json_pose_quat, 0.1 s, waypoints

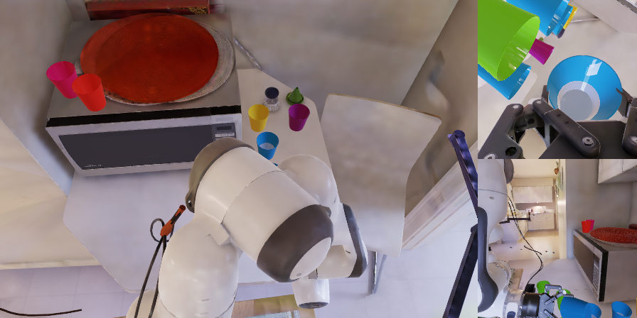R 396 -305 166, 98 -12 -14, 18 52 84, 75. Camera -96 -73 1093, 54 -7 -84, -13 -99 0
{"arm": {"position": [0.396, -0.305, 0.166], "rotation": [0.592, 0.404, 0.639, 0.280], "gripper": 0.075}}

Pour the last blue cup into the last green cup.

{"arm": {"position": [0.400, -0.316, 0.164], "rotation": [0.512, 0.532, 0.594, 0.320], "gripper": 0.036}}
